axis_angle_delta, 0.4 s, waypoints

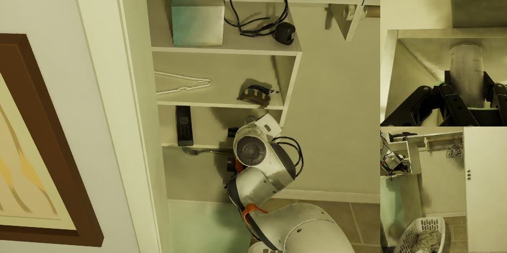R 567 -567 865, 48 -66 -58, 80 59 -2, 42. Camera 116 116 1643, 54 -49 -69, -69 -73 -1

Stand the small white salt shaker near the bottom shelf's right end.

position: 0.8 -1.4 0.0; rotation: 0.25 -0.67 -0.70 1.3; gripper: 0.1
